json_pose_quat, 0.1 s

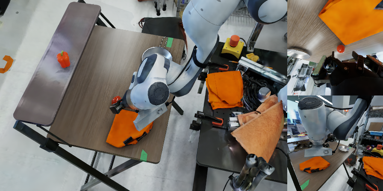R 653 155 66, 47 -32 -82, 56 83 0, 76. Camera 402 798 1173, 13 -52 -84, -97 -25 0
{"arm": {"position": [0.653, 0.155, 0.066], "rotation": [0.287, 0.282, 0.911, -0.087], "gripper": 0.076}}

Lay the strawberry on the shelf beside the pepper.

{"arm": {"position": [0.667, 0.144, 0.042], "rotation": [0.287, 0.281, 0.912, -0.089]}}
